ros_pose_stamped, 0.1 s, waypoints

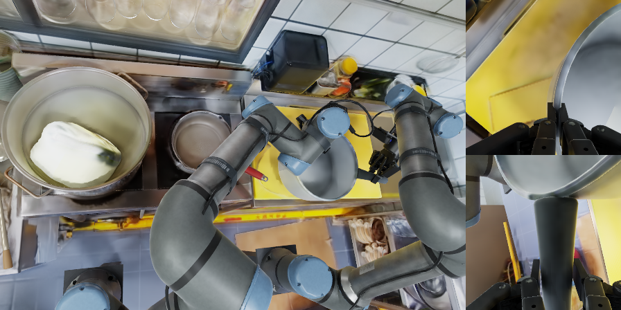R 294 -634 205, -66 33 -68, 65 -21 -73, 34. L 453 -371 221, 24 -35 -91, -84 -55 -1, 5. Camera 147 190 1036, 26 -32 -91, -9 -95 31
right_pose: {position: {x: 0.2944, y: -0.6340, z: 0.2047}, orientation: {x: -0.753, y: -0.521, z: 0.194, w: 0.353}}
right_gripper: {position: 0.0340}
left_pose: {position: {x: 0.4530, y: -0.3711, z: 0.2208}, orientation: {x: 0.859, y: -0.464, z: 0.192, w: 0.100}}
left_gripper: {position: 0.0046}

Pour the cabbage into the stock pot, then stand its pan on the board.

right_pose: {position: {x: 0.2934, y: -0.6456, z: 0.1906}, orientation: {x: -0.741, y: -0.526, z: 0.203, w: 0.365}}
right_gripper: {position: 0.0000}
left_pose: {position: {x: 0.4453, y: -0.3808, z: 0.2054}, orientation: {x: 0.862, y: -0.460, z: 0.186, w: 0.098}}
left_gripper: {position: 0.0004}
